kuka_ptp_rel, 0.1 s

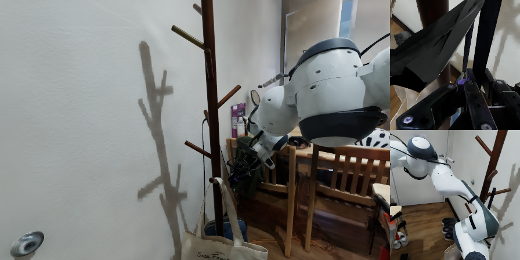R joints -144 -76 120 -113 131 90 46, 637 -85 52, 54 56 -63, 74 -67 4, 15. Camera 297 562 502, 62 -75 -24, -78 -62 -10

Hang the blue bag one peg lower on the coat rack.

PTP_REL {A1 0.05, A2 -0.12, A3 0.13, A4 0.11, A5 0.22, A6 0.11, A7 -0.02}
GRIP(0.0)
